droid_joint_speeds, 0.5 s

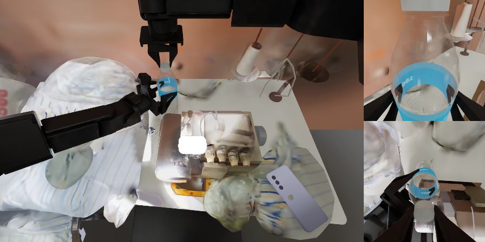R joints -87 -3 97 -71 -112 -70 66, 592 74 253, 0 1 -100, 5 -100 -1, 27. L joints 40 -39 -79 89 54 6 14, 587 74 146, 68 -72 -14, -73 -69 1, 64. Torso joints 40. Base. Camera 215 25 577, 49 0 -87, 0 -100 0

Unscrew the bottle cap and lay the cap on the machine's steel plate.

[-0.11, 0.09, 0.23, -0.08, 0.16, 0.86, 0.18, 1.00, 0.00, 0.00, 0.00, 0.01, 0.00, 0.00, -0.01, 0.76, 0.000, 0.000, 0.000, 0.000]
